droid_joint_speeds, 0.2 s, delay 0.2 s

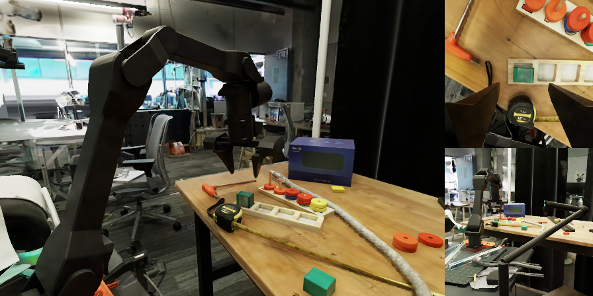R joints 15 112 104 -73 -2 -9, 390 111 102, 15 7 -99, 42 -91 0, 60. Camera 36 -327 283, 54 81 -21, 83 -56 -2

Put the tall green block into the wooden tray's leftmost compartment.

[0.00, 0.01, 0.01, -0.01, -0.01, 0.01, 0.30]
